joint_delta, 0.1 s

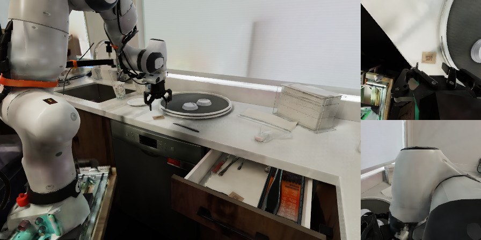R joints 48 16 12 -121 3 143 133, 289 535 60, -3 15 -99, 97 25 1, 78. Camera 287 -493 432, 11 91 -39, 99 -12 0

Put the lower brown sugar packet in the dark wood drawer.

R499511501514502493499500
